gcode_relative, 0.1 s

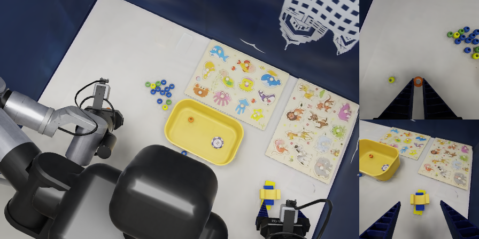R 212 -294 156, 72 29 -63, 37 -93 0, 76. L 275 283 104, 51 19 -84, 27 -96 -5, 17. Camera 36 -67 1397, 23 10 -97, 40 -92 0

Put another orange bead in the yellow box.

T1 G91 G1 X0.0 Y0.0 Z0.0 A0.0 B0.0 C0.0 S76.3
T2 G91 G1 X2.5 Y-13.1 Z-0.4 A0.1 B0.5 C-1.4 S2.3
